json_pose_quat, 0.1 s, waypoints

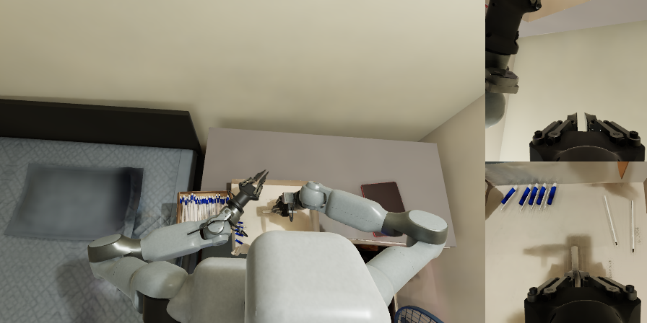R 320 -92 28, -4 38 -92, 100 9 0, 9. L 414 -37 293, 78 -61 -11, 59 79 -16, 13. Camera 68 44 1289, 36 1 -93, 4 -100 1
{"right": {"position": [0.320, -0.092, 0.028], "rotation": [0.146, -0.661, -0.724, -0.131], "gripper": 0.009}, "left": {"position": [0.414, -0.037, 0.293], "rotation": [0.609, 0.185, 0.723, -0.268], "gripper": 0.013}}

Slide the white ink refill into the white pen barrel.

{"right": {"position": [0.319, -0.092, 0.019], "rotation": [0.141, -0.659, -0.728, -0.128], "gripper": 0.000}, "left": {"position": [0.414, -0.038, 0.294], "rotation": [0.610, 0.185, 0.723, -0.268], "gripper": 0.014}}
